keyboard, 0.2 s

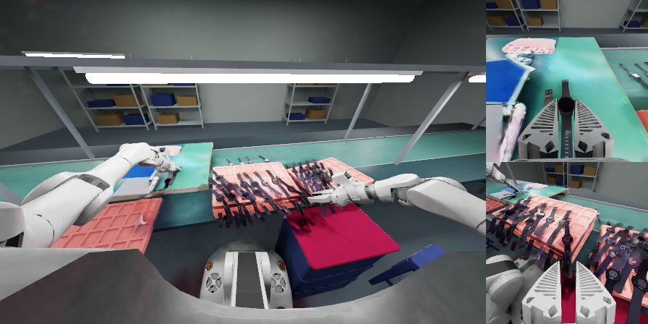R 367 538 493, -46 71 54, 76 -1 65, 37. L -453 555 738, -10 74 66, 99 0 15, 41. Base. Camera 669, 0 55 84, 100 -1 0

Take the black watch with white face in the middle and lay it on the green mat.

R> a1 z2 L> x11
